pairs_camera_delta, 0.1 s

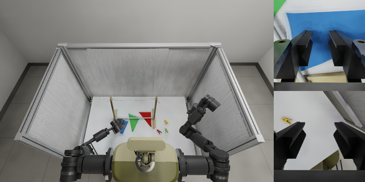R 473 236 1299, 3 55 83, 73 56 -40, 43. L -149 360 1594, 14 28 95, -38 90 -21, 25. Camera 1543, -1 -56 -83

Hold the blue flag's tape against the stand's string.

R: grip=+2 | L: position x=+0 y=+12 z=-7 rotation rx=-0.8 ry=-0.2 rz=-0.2 grip=+2
